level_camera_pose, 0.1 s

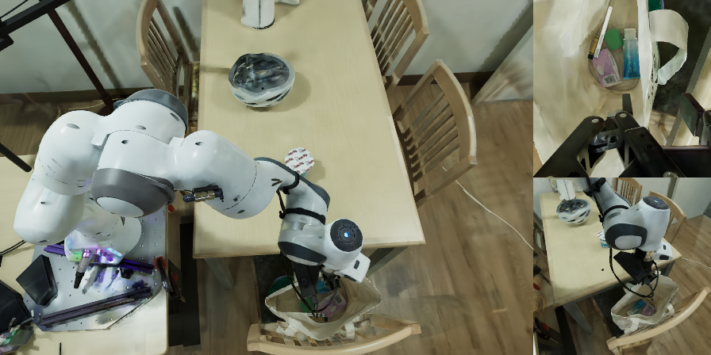R 159 1029 217, -1 100 0, -28 -1 96, 49. Camera 1111, 0 89 45, 100 0 0
R540757304499600500472499596049

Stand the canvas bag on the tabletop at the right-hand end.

R539757304499600500472500596048
